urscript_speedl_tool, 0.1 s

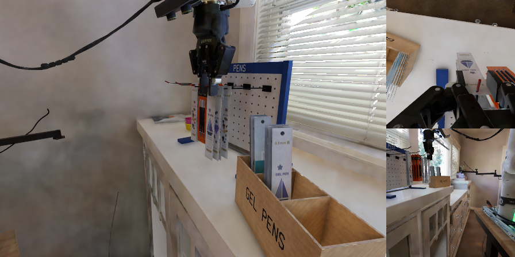R 34 44 479, -2 100 -2, -51 0 86, 33. Camera 272, 0 27 96, 100 0 0

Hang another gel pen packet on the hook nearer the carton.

speedl(in_tool([-0.008, 0.000, -0.001, 0.00, 0.00, 0.00]), a=5)
rq_move(201)
